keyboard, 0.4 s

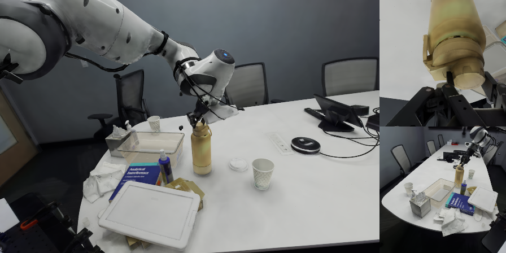R -4 367 724, -28 85 44, -87 -3 -49, 42. Camera 628, -5 46 89, 99 11 0

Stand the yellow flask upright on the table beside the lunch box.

> f4 x39
